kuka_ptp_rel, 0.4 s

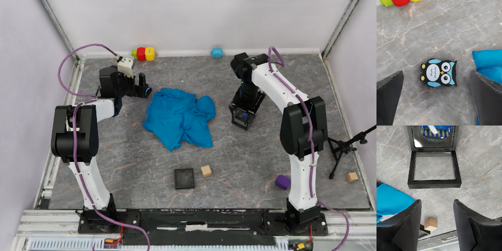R joints 21 121 106 -75 3 52, 355 -149 95, 2 -5 -100, -52 -85 3, 43. L joints -1 112 63 25 18 8, 526 255 90, 86 -31 -39, -34 -94 0, 85. Camera -167 9 953, 49 3 -87, 1 -100 -3

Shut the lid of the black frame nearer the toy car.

R: PTP_REL {A1 -3.29, A2 6.01, A3 6.04, A4 0.11, A5 -0.14, A6 -3.77}
R: GRIP(42.8)
L: GRIP(85.2)
